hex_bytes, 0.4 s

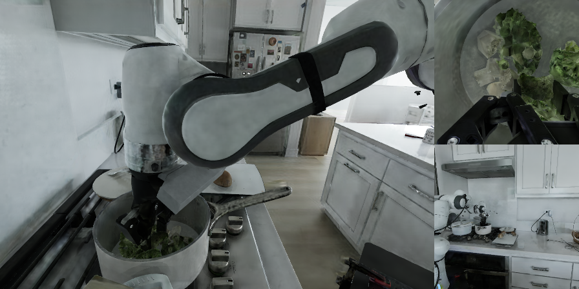R -108 323 320, -5 100 1, -48 -1 -88, 36. Camera 408, 2 35 94, 100 -5 0

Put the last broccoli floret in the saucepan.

8027FE7FB8027FB80B680
